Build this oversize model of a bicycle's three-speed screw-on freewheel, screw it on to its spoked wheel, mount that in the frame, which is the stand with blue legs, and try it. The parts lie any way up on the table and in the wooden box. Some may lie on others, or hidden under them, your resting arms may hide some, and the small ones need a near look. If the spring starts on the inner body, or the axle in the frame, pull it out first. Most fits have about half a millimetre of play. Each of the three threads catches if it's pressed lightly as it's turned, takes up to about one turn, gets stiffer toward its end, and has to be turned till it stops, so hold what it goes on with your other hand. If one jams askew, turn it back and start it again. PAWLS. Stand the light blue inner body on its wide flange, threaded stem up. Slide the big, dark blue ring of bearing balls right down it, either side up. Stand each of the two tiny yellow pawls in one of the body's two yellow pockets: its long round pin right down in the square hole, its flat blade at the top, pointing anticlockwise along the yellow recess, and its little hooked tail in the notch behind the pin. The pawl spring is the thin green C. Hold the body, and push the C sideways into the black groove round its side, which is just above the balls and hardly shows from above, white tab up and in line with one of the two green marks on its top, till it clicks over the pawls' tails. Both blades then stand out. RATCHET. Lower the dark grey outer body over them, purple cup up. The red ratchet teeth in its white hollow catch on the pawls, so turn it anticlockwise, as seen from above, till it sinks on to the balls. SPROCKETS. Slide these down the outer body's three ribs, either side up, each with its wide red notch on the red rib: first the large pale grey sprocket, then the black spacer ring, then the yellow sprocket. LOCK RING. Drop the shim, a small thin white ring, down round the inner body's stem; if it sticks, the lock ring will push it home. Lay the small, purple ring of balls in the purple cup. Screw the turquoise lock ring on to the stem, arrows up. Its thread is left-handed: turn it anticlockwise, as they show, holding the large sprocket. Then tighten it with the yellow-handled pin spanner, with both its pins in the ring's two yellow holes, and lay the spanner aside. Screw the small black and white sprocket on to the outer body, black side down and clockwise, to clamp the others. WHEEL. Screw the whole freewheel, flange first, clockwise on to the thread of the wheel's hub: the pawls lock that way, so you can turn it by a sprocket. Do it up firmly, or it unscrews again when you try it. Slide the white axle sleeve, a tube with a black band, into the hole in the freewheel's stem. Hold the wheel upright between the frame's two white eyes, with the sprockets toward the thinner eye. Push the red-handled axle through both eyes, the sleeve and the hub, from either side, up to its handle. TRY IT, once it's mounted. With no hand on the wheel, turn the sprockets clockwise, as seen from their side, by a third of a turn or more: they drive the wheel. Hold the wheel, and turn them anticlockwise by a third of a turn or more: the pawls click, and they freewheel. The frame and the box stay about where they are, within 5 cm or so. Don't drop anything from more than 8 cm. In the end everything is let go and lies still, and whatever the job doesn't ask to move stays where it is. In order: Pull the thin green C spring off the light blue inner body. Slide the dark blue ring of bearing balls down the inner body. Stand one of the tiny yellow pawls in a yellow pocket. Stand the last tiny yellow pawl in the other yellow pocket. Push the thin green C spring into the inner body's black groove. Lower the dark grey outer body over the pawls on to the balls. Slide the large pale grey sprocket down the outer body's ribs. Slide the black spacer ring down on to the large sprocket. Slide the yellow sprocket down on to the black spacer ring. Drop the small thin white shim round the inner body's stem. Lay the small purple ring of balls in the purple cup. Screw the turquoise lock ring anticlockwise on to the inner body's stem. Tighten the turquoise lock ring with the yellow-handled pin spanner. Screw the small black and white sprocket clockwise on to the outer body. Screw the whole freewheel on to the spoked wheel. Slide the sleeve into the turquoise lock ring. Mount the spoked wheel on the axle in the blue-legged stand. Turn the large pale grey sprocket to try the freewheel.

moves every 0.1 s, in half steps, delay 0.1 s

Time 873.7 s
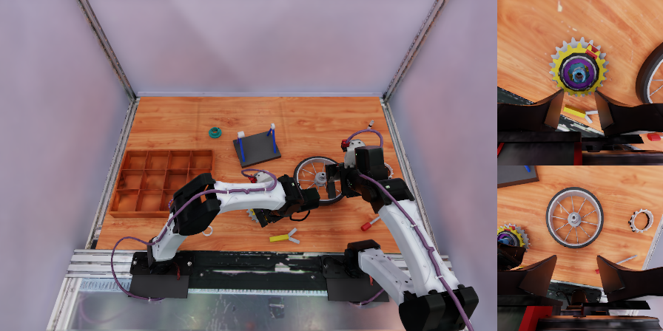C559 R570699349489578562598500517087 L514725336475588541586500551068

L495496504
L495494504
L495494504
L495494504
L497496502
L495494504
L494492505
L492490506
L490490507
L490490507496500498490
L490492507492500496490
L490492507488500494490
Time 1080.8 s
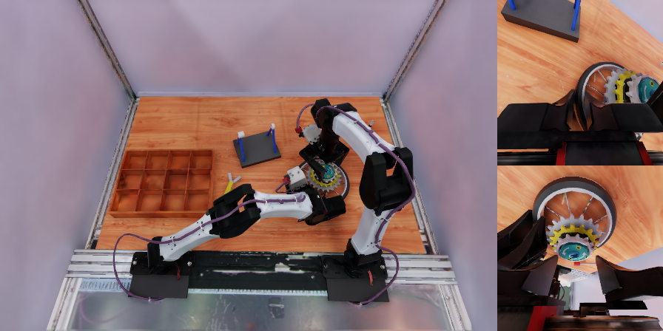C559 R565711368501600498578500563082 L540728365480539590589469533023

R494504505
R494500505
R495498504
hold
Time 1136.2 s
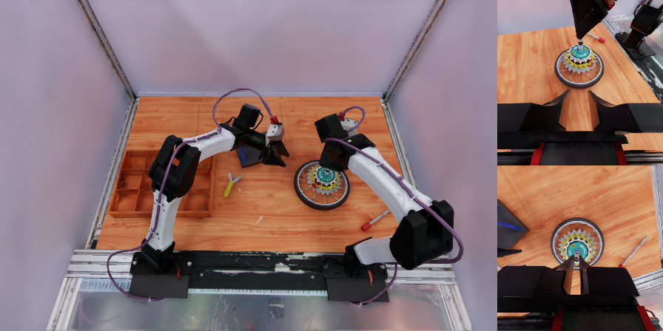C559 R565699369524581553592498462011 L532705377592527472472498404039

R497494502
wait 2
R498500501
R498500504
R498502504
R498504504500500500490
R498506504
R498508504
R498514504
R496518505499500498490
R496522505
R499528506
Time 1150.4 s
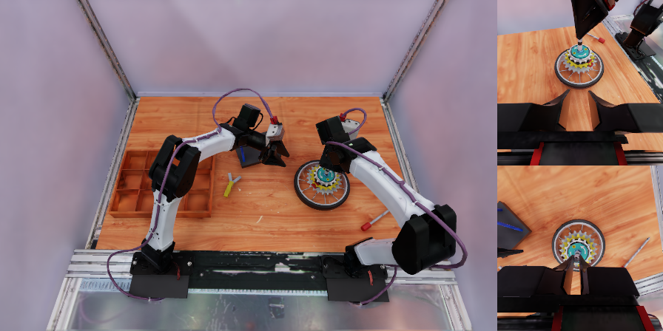C559 R565699369523579557593500462011 L532705377592527472472498404040

R499502498500500500490
hold
R502504499
R500504500
R500504500
R502504499
R500502500
R500502500
R499500498
R500498500
hold
R499498498
R498498497
R499498498
R500496500
R500496500
R499496498
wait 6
R500498500
hold
R501498502
R500498500
R499498498
R500498503
R502498506
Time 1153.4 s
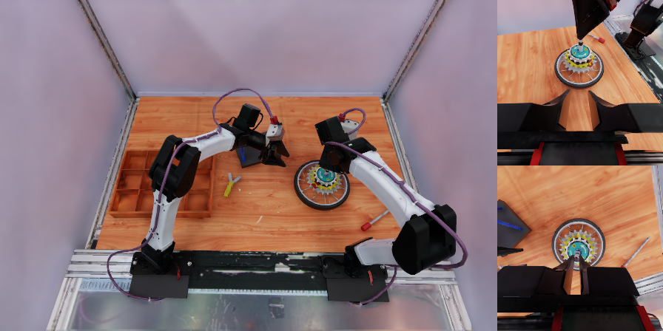C559 R565699368523580556593500463011 L532705377592527472472498404040

R502498506
R501498504
R501498504
R501498504
R501498504
R501498504
R501498504
R501498504
R501498504
R501498504
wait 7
R502500503
hold
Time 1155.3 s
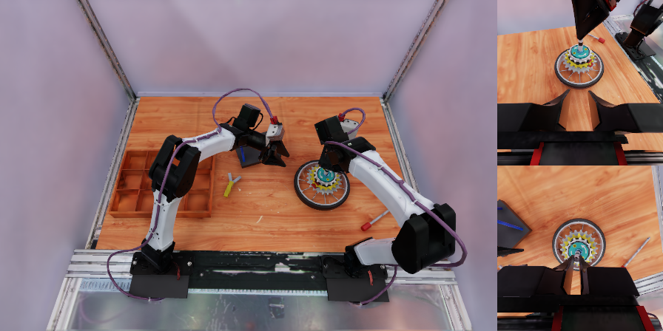C559 R564699369523580556593500463011 L532705377592527472472498404040

R501502502
R498502501
R502504499
R504506499497500500490
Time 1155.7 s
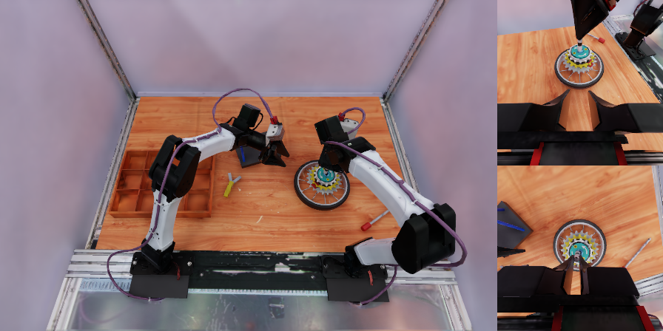C559 R564698369523579557593500463011 L532705377592527472472498404040

R504506499
R502506499
R502504499
R502504499
R502504499
R502504499
R502504499
R500504497
R500504497
R500504497
R500504497
R500504497
R500504497
R500504497
R499504496
R499504496
R499504496
R500504497
R500504497
R500504497
R500504497
R500504497
R500504497
R500504497
R500504497
R500504497
R500504497
R499502496
R501502494
R501502494
R500502493
R502502493
R504502495
R502502493
R501502492
R503502490
R503502490
R503502490
R503502490
R503502490
R504502492
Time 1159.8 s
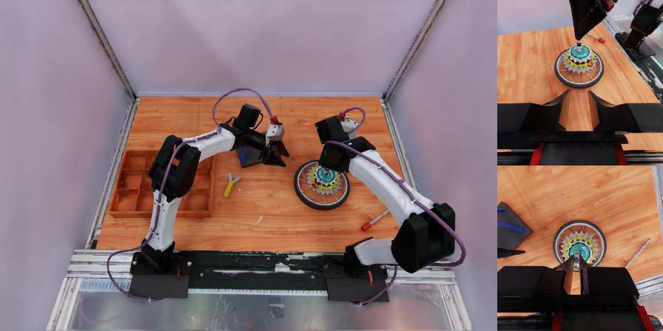C559 R565699370522579557593501462011 L532705377592527472472498404040

R504502492
R504502492
R502502493
R502502493
R502502493
R502502493
R502502493
R501500494
R502500496
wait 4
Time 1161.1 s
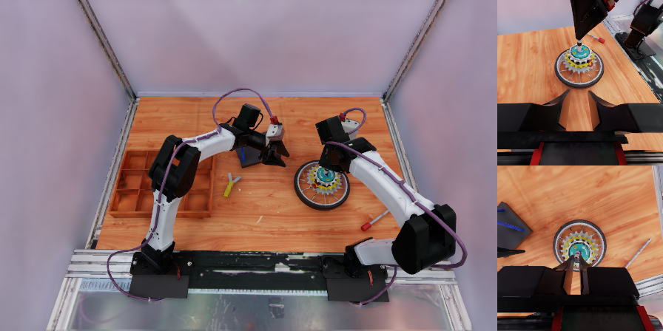C559 R565699369522579557593501462011 L532705377592527472472498404040

hold
R499500506
R499502506
R499502508
R499502506
R499502506
R499502506
R500502507
R500502507
R500502507
R500502507
R500502507
R500502507
R500502507
R499502506
R499502506
R500500507502502499490
R499498508
R502496509
R502496509504504499490
R500496510
R499496511504502499490
R499496511
R501496512
R500496513
R498496514
R500496513
R500496513
R500496513
R500496513
R498496514
R500496513
R500496513
R500496513
R498494514
R498492514
R501490514
R501490514506504501490
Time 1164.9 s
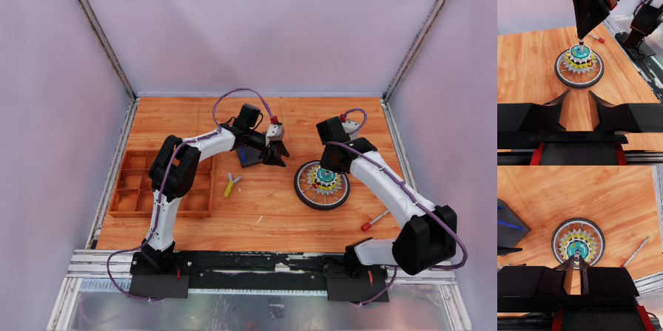C559 R565699368523580555593500462011 L532705377592527472472498404040

R499490516506502501490
R498490517506502501490
R498490517506502501490
R501490517506504501490
R499490518506504501490
R499490518506504501490
R499490518506502501490
R499490518507502500490
R499490518508502501490
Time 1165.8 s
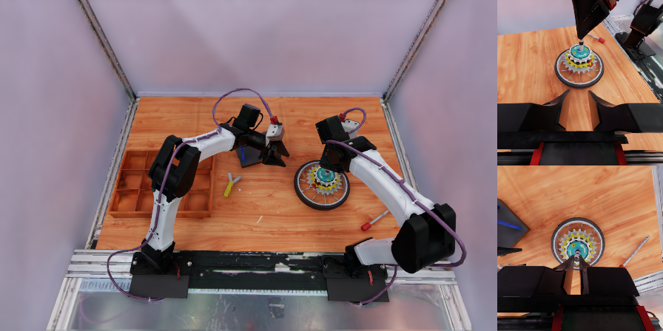C559 R565699368523581555593499462011 L532705377592527472472498404040

R499490518508504501490
R499490518508502501490
R499490518508502501490
R498490517507502500490
R498490517508502501490
R499488518508502501490
R499486518508502501490
R501484517508504501490
R501484517510504503490
R498484517510502503490
R495482516510502503490
R497480515510502503490
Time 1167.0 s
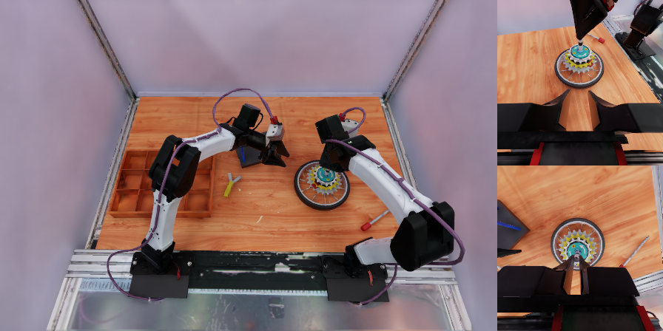C559 R565699369523581554592499462011 L532705377592527472472498404040

R499480516511502501490
R499480516511502501490
R498478517511502501490
R498478517511502501490
R498478517511502501490
R498478517511502501490
R497478515511502501490
R497478515511502501490
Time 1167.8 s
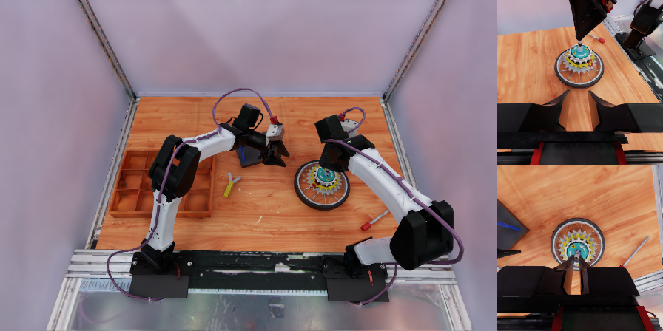C559 R565699369524581554592498462011 L532705377592527472472498404040

R498480514510502503490
R498482514510502503490
R500484513510502503490
R498490507507500502490
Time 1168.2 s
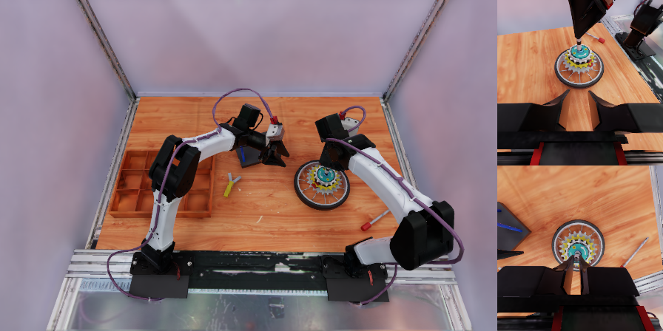C559 R565698370524580556592499461011 L532705377592527472472498404040

R499498498
R500502493
R500504493
R500506493
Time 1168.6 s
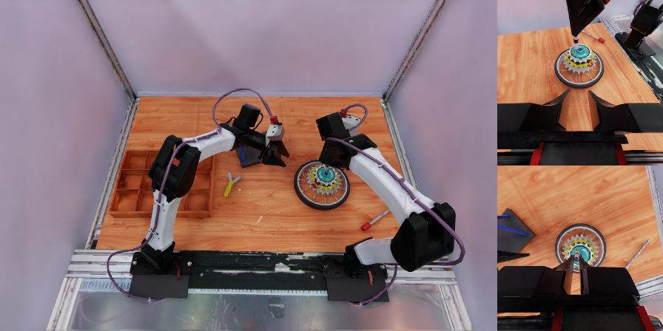C559 R565696372523578558592502461011 L532705377592527472472498404040

R500508493
R500508493
R500508493
R500508493
R500508493
R500508493
R501506494
R501506494
R499504496
R499504496
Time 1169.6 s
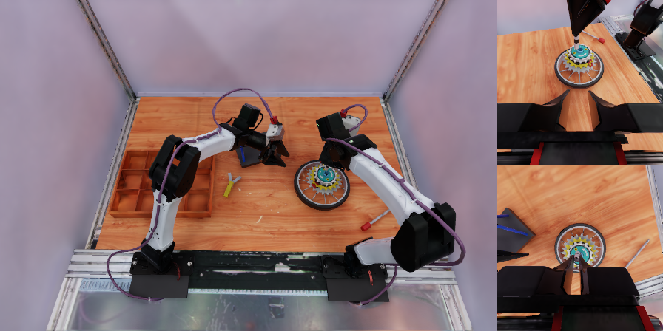C559 R565696371524578558592501461011 L532705377592527472472498404040

hold
R498502497
R498502497
R498502497
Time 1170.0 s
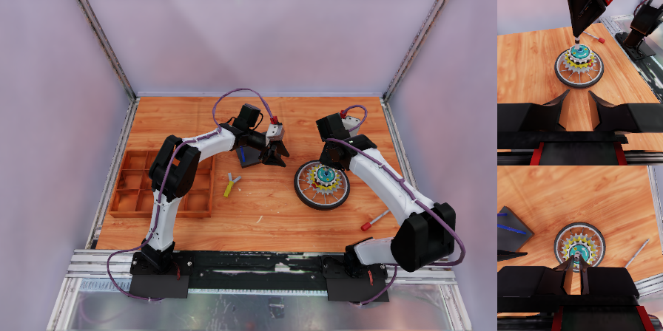C559 R565697371524579557592501461011 L532705377592527472472498404040

R496502495
R499500496
R502500496
R499500496
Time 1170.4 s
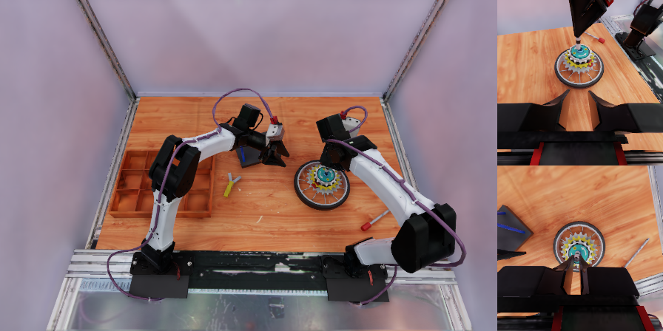C559 R565697370524579557592501461011 L532705377592527472472498404040

R496502495500498500490
R496502495
R499502496
R498500497
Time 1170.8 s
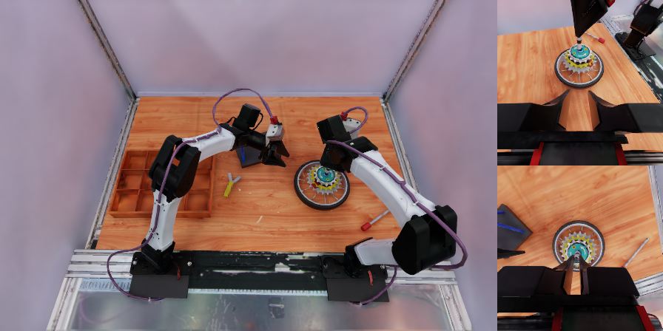C559 R566698369523579557592501461011 L532705377592527472472498404040

hold
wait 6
R497500502494500499490
R495500504490500497490
R494498505485500497490
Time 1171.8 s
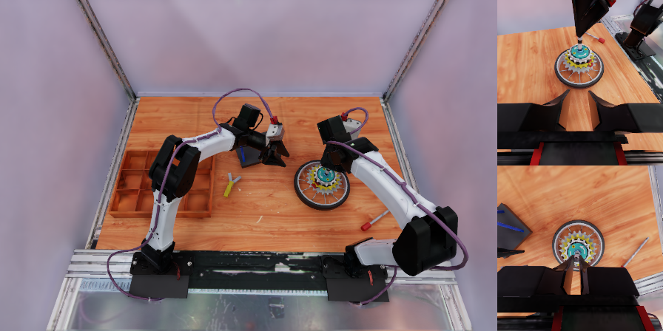C559 R566698368523579556592500461011 L532705377592527472472498404040

R491496512484500495490
R491494512481500495490
R493496508481500495490
R494498505481500495490
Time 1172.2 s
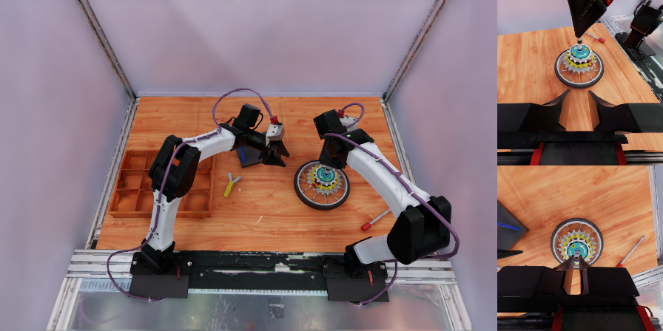C559 R565697370525583550592495462011 L532705377592527472472498404040

R495500504481500495490
R497502502479500496490
R496504505479500496490
R498506504479500496490
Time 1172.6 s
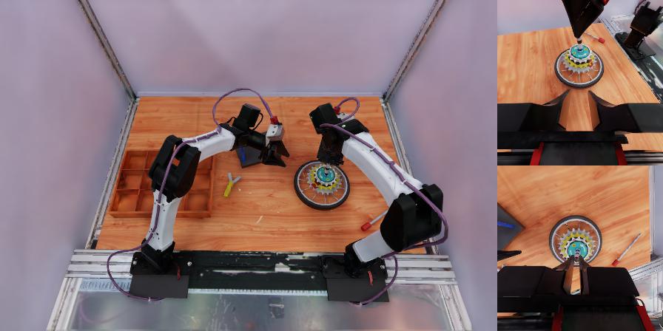C559 R564697370527586543592490463011 L532705377592527472472498404040

R501508504478502494490
R502504503482502496490
R504502502489502499490
R507500500494502499490
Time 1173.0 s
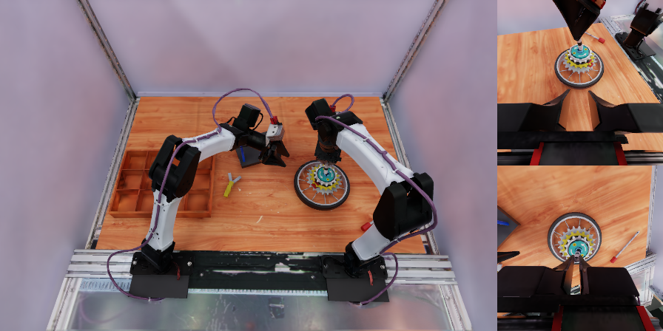C559 R563698371528589535592485464011 L532705377592527472472498404040

R506498501
R505498504
R505498504
R505498504
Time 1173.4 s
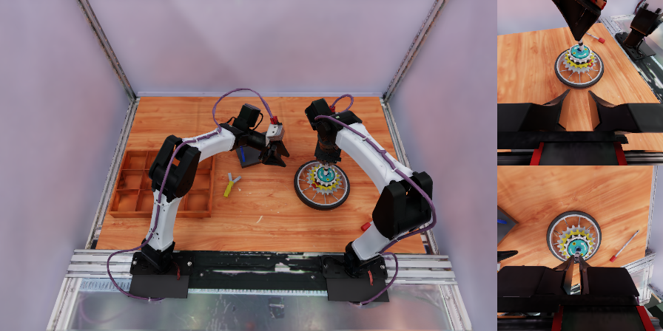C559 R563699370528590534592484465011 L532705377592527472472498404040

R504498505
R504500505
hold
hold
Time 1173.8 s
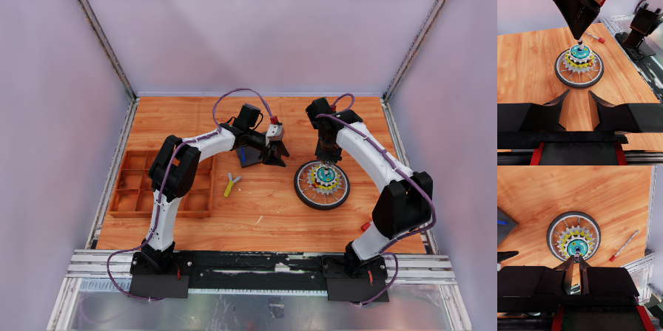C559 R564698371529590534592484464011 L532705377592527472472498404040

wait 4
R502502499
R503504500
R504506499
R504506499
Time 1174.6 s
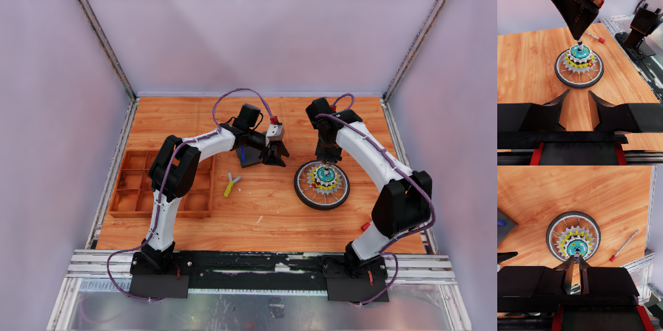C559 R564698371529590534592484464011 L532705377592527472472498404040

R503508498
R502510499
R500512497
R500514497
R500516497
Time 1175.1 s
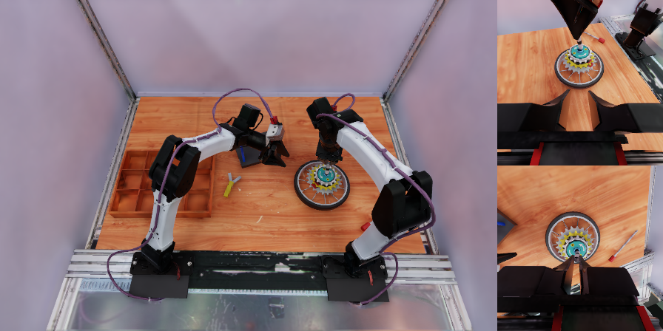C559 R565699371529590533592484464011 L532705377592527472472498404040

R498512501
R498510504
R496510505
R498510507
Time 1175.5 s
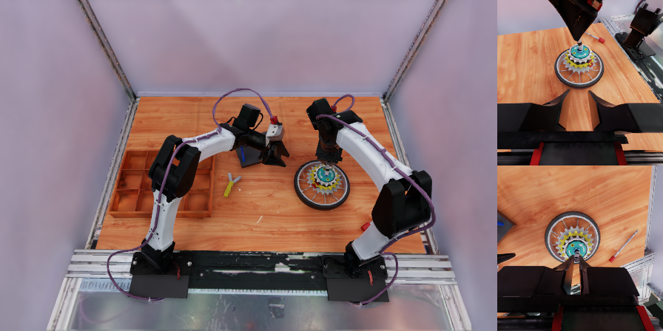C559 R565699371529590533592484464011 L532705377592527472472498404040

R498510507
R499510508
R499508508
R499506511
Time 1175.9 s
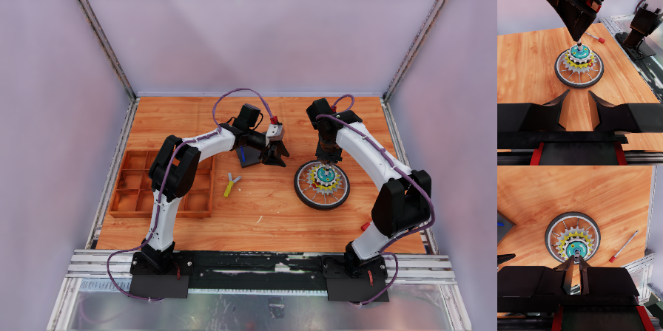C559 R565700371529590533592483464011 L532705377592527472472498404040

R497506512
R495504514
R496504511
R496502511
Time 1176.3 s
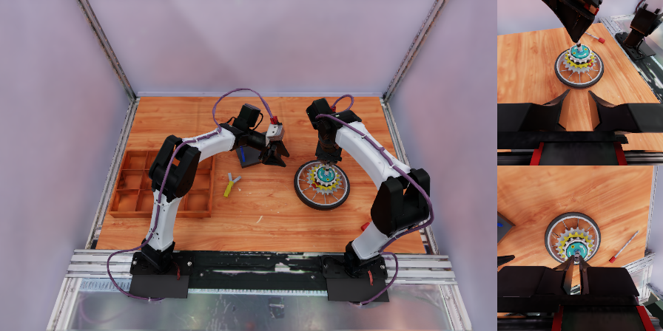C559 R565701371529590532592483464011 L532705377592527472472498404040

R497498510
R496498511
R497498510
R497498510
R497498510
R497498510
R497498510
R496498508
R497498510
R496498508
R496498508
R498498507
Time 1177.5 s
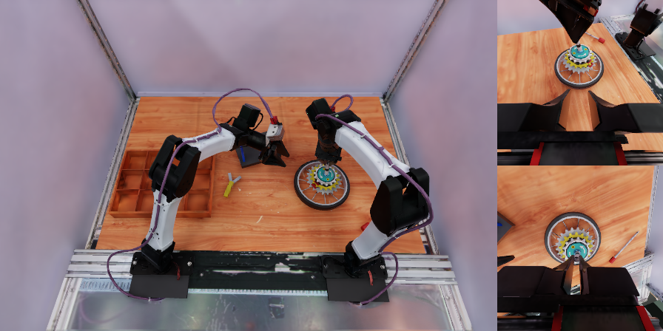C559 R565701372529590532592483465011 L532705377592527472472498404040

R498500507
R498500504
hold
hold
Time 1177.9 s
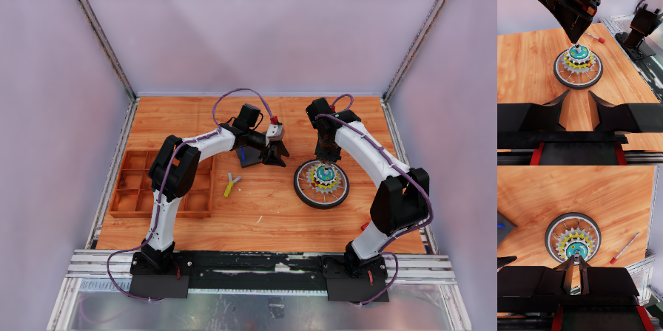C559 R564701373529590533592484465011 L532705377592527472472498404040

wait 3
R500500497504500499490
R501500494508500501490
R504500492514502502490
R506498488518502504490
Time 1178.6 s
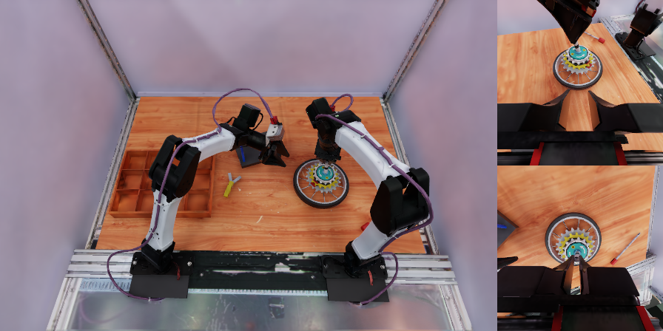C559 R564701373528589535592485464011 L532705377592527472472498404040

R506498488520502503490
R506498488518502501490
R506500488518500501490
R505502486517500499490
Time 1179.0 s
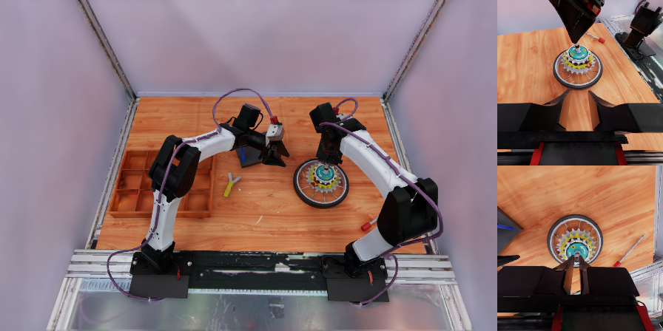C559 R564701372526587542592491463011 L532705377592527472472498404040

R505502486517500499490
R505502486516500498490
R505504486516500498490
R505504486516500498490
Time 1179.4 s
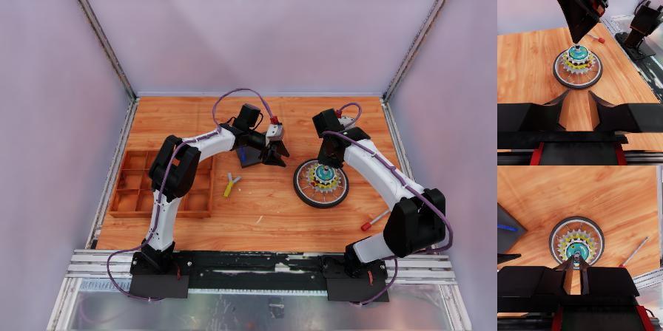C559 R565701371524584549592496462011 L532705377592527472472498404040

R503508488512500496490
R504510489508500497490
R504514492
R504516492
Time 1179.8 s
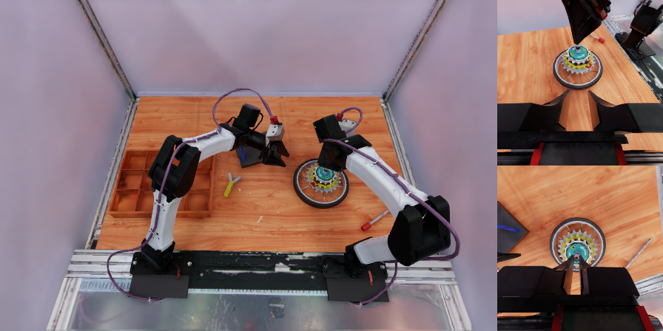C559 R565702371524581554592498462011 L532705377592527472472498404040

R504516492
R505518491
R504514489
R504512489
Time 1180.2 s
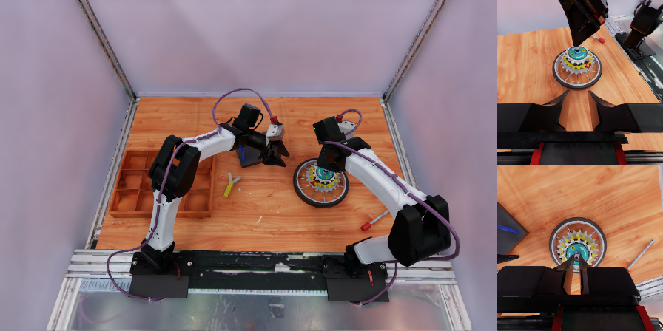C559 R565703371523580555592499462011 L532705377592527472472498404040

R505510486
R505510486
R505510486
R505508486
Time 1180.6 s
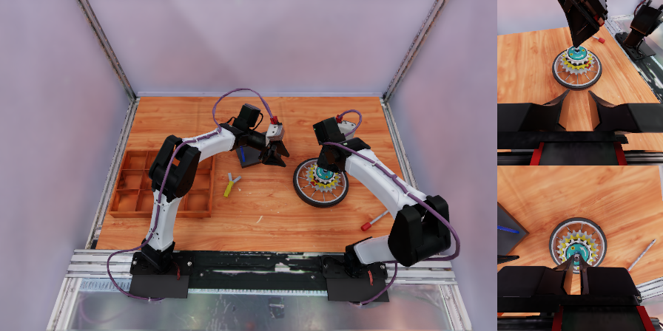C559 R565704371523580555592499462011 L532705377592527472472498404040

R505508486
R505506486
R506502488
R506502488
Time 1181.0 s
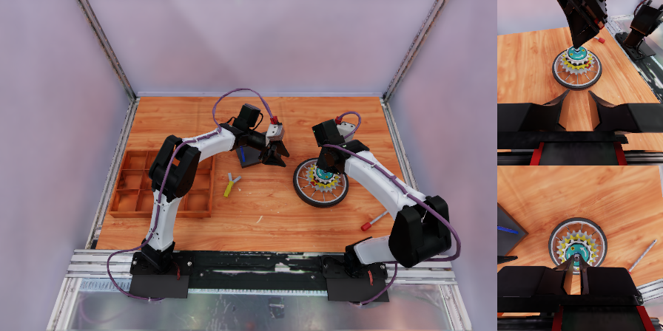C559 R565705371524579556592499462011 L532705377592527472472498404040

R506500488
R504502489495500496490
R504504489495500496490
R504504489495500496490
